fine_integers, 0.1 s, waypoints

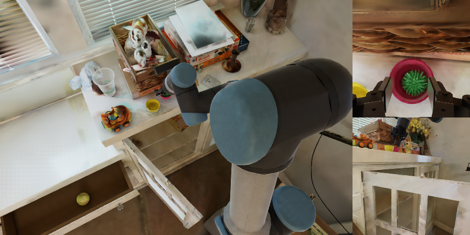R 597 -43 458, 46 -10 -88, -22 -97 0, 40. Camera 158 291 1256, 35 -31 -89, -65 -76 1
59741,-4263,45843,29799,-3388,7403,4005

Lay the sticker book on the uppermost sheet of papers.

58417,-3998,48402,29775,-3423,7470,4046
